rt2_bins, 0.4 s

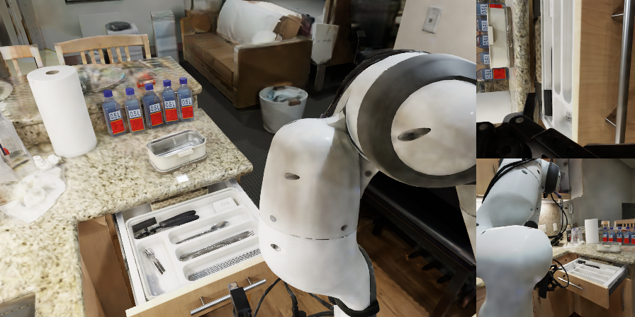R 385 211 -21, 95 -20 -26, -26 1 -97, 84. Camera 14 400 643, 73 -39 -56, -47 -88 0

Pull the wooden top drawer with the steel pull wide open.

1 128 128 128 128 128 128 0
